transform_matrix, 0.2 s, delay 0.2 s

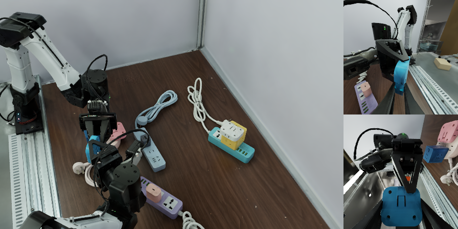R 184 -22 207, -30 96 -1, -1 -2 -100, 65. L 194 10 192, -26 -96 -3, -96 26 5, 19. Camera 185 -572 896, 24 64 -73, 94 -35 0
right matrix: 0.955 -0.013 -0.296 0.184 0.296 -0.016 0.955 -0.022 -0.018 -1.000 -0.011 0.207; gripper: 0.065
left matrix: 0.040 -0.964 -0.261 0.194 -0.043 0.260 -0.965 0.010 0.998 0.050 -0.031 0.192; gripper: 0.019

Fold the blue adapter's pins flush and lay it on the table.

right matrix: 0.952 -0.022 -0.304 0.183 0.303 -0.022 0.953 -0.022 -0.028 -1.000 -0.014 0.206; gripper: 0.024
left matrix: 0.014 -0.904 -0.427 0.193 -0.027 0.427 -0.904 0.009 1.000 0.024 -0.018 0.200; gripper: 0.000
